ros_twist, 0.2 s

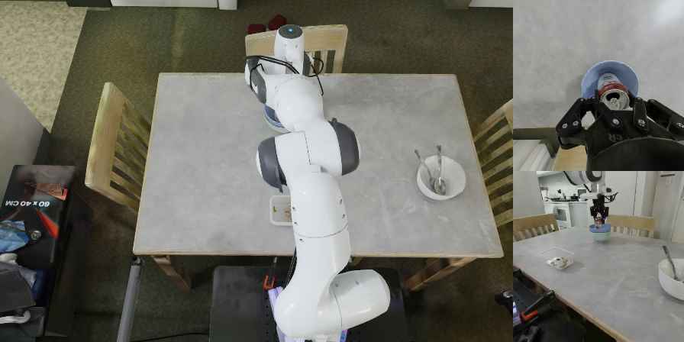R 723 76 127, -1 -1 -100, 8 100 -1, 64. Camera -151 159 1333, 45 1 -89, 1 -100 -1

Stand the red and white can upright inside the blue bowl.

twist: {linear: {x: 0.000, y: 0.001, z: -0.001}, angular: {x: 0.00, y: 0.00, z: 0.00}}
gripper: {position: 0.064}
